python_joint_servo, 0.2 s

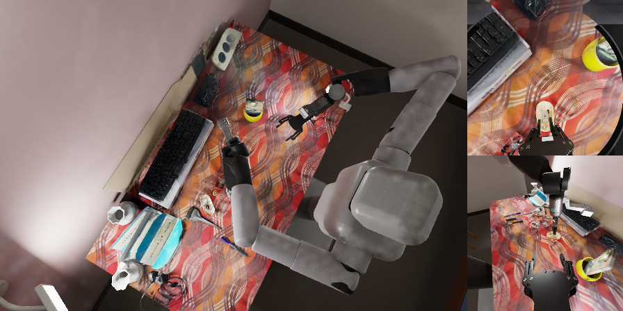R joints 51 101 -81 -126 61 -1 27, 328 -180 197, 41 74 -53, 87 -49 -1, 62. L joints -82 6 107 -61 -127 60 33, 480 -15 43, 7 -5 -100, -63 -78 0, 21. Camera 369 198 1252, 9 -17 -98, -88 -47 0
right.servo_j([0.890, 1.760, -1.421, -2.195, 1.069, -0.015, 0.478])
right.gripper.move(0.062)
left.servo_j([-1.427, 0.101, 1.859, -1.065, -2.215, 1.046, 0.579])
left.gripper.move(0.021)

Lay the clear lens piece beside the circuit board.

right.gripper.move(0.063)
left.servo_j([-1.428, 0.055, 1.931, -1.006, -2.209, 1.032, 0.508])
